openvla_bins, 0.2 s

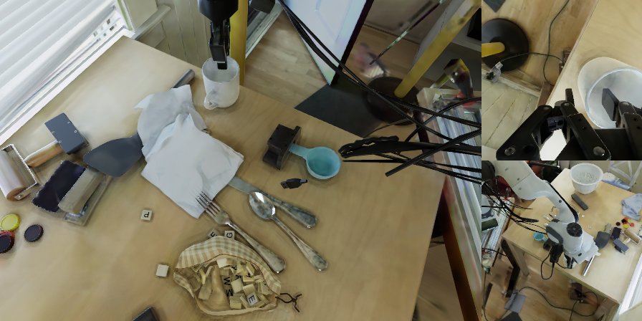R -39 -232 609, 1 47 88, -7 88 -46, 41. Camera 535, 0 -45 -89

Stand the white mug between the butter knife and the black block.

128 130 132 128 128 128 121
